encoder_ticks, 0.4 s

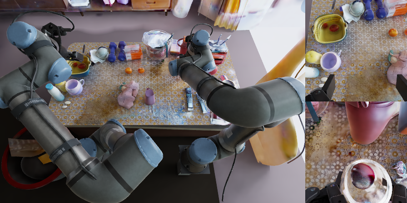R joints -73 -93 -116 -40 84 14, 574 -274 187, 37 0 -93, 1 -100 0, 60. L joints -45 -53 -111 -84 70 41, 375 337 418, 49 0 -87, -2 -100 -2, 88. Camera -183 -45 1019, 49 0 -87, 0 -100 0
1217,994,727,1593,3004,2213,60,1532,1442,788,1091,2846,2516,88

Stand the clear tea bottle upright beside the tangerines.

1394,888,798,1633,3031,2140,20,1532,1442,788,1091,2846,2516,88
